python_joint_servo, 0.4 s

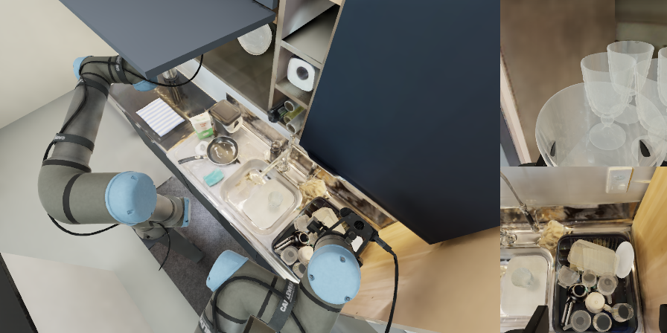R joints -73 -53 -110 -78 83 16, 373 -321 639, 51 1 -86, -1 -100 -1, 88. L joints -43 -77 -99 -24 79 8, 534 550 817, 79 52 -32, 53 -84 -5, 70. Camera 114 -256 1300, 33 33 -88, 71 -70 0
right.servo_j([-1.267, -0.931, -1.923, -1.363, 1.446, 0.274])
right.gripper.move(0.088)
left.servo_j([-0.759, -1.349, -1.727, -0.427, 1.371, 0.134])
left.gripper.move(0.070)

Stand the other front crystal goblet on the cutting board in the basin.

left.servo_j([-0.907, -1.033, -2.113, -0.060, 1.746, 0.057])
left.gripper.move(0.029)
